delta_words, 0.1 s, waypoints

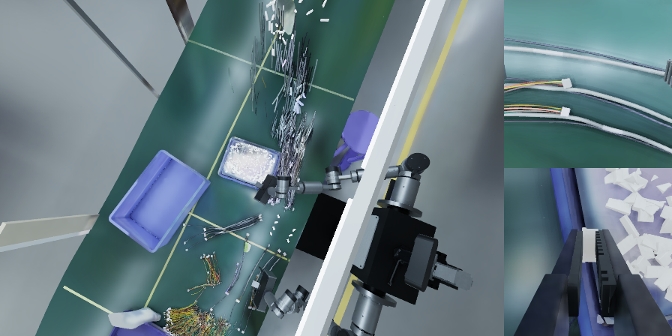R 25 1245 80, -36 91 21, 50 0 87, 8. L 20 1207 -421, -26 96 9, 37 1 93, 92. Camera 1331, 0 99 15, 100 0 0

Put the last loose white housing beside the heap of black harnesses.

R left 7 up 4 near 36 ccw 6 close 8 L right 0
